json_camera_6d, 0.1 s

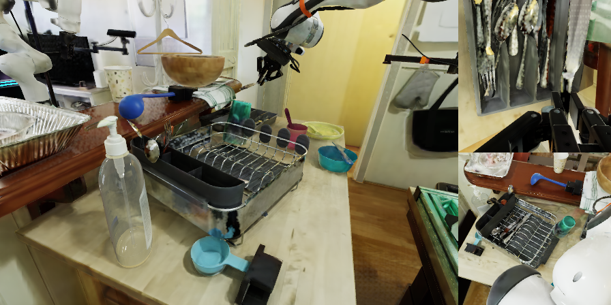R 139 -310 1042, -40 62 67, -72 -67 19, 11. Camera 380, 4 -90 -44
{"arm": {"position": [0.139, -0.310, 1.042], "rotation": [-0.570, 0.405, -0.715, -0.718, -0.668, 0.194], "gripper": 0.011}}

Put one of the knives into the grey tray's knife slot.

{"arm": {"position": [0.132, -0.302, 1.050], "rotation": [-0.569, 0.407, -0.715, -0.720, -0.667, 0.193], "gripper": 0.000}}
